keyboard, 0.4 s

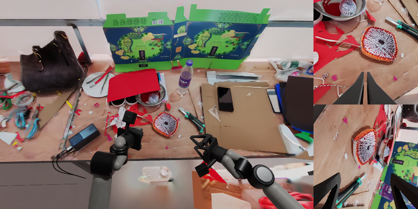R 180 678 242, -66 51 56, -38 -86 33, 67. L -52 654 286, 42 62 66, 90 -22 -37, 4. Base. Camera 790, 2 84 54, 100 -3 0

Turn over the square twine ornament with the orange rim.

B 20 -4 0.0
